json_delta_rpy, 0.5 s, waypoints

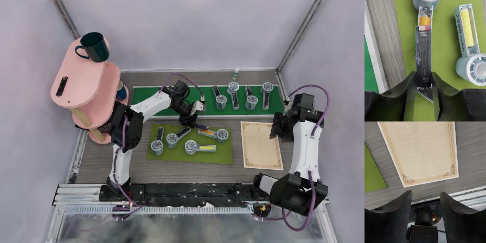R 197 -377 184, 32 -10 -94, -30 -96 0, 43. L 316 -27 92, -23 -71 -66, -97 21 10, 22. Camera -166 16 966, 49 2 -87, 0 -100 -2

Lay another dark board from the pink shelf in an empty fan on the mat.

{"right": {"position": {"x": 0.0, "y": 0.0, "z": 0.2}, "rotation": {"roll": -0.1, "pitch": 0.0, "yaw": 0.0}, "grip": 0.50}, "left": {"position": {"x": -2.1, "y": -32.1, "z": -10.9}, "rotation": {"roll": -7.9, "pitch": -3.9, "yaw": -3.0}, "grip": 0.09}}
